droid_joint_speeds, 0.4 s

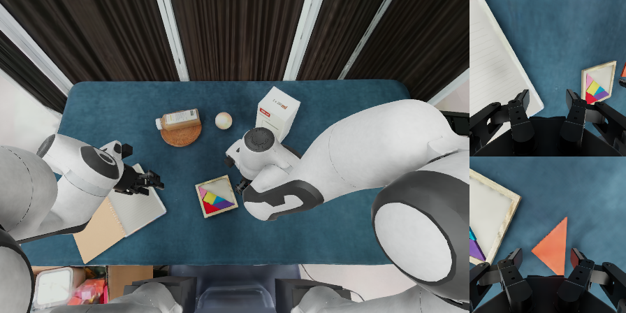R joints -6 20 28 -146 -32 161 -42, 389 -42 17, 0 0 -100, 74 -67 0, 70. L joints 3 -1 11 -159 -43 142 -5, 342 276 75, -1 -44 -90, 21 -88 43, 54. Camera 123 11 856, 40 0 -92, 2 -100 0

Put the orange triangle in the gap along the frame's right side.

[-0.01, 0.00, 0.01, 0.00, 0.00, 0.00, 0.00, 0.18, 0.00, 0.00, 0.00, 0.00, 0.00, 0.00, 0.00, 0.36]
